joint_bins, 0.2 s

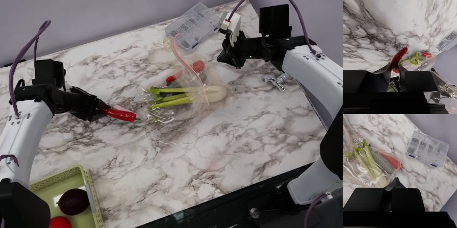R joints -9 107 79 -21 -40 -40, 472 -286 134, 59 56 -58, 70 -71 4, 0. L joints -13 128 107 -52 19 -57, 450 123 79, 19 -37 -91, 62 -67 40, 22. Camera 143 -10 743, 31 -10 -95, -33 -94 -1

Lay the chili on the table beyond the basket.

128 128 128 128 128 128 0 138 133 135 128 133 149 0
